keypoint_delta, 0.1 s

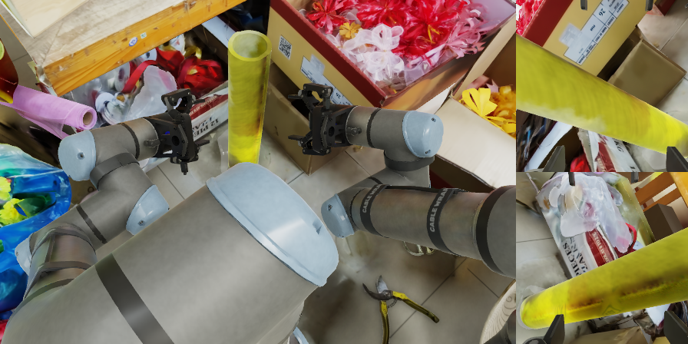R 95 715 537, -68 53 50, -4 -72 70, 87. L -94 716 521, 57 53 63, 9 72 -69, 87. Camera 1088, 3 88 48, 100 -3 0

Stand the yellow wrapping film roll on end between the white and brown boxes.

done
